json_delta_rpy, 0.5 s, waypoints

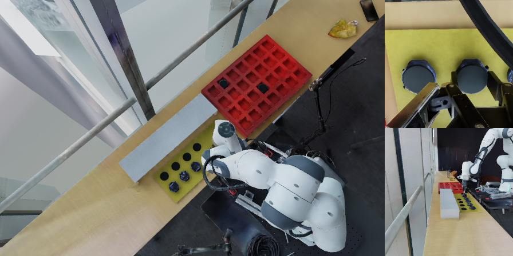R 477 50 34, 0 0 -100, 0 100 0, 43. Camera 341 362 1466, 20 -19 -96, -67 -74 1

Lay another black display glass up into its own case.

{"arm": {"position": {"x": 0.9, "y": 0.6, "z": 0.8}, "rotation": {"roll": 0.0, "pitch": -0.1, "yaw": -0.2}, "grip": 0.64}}
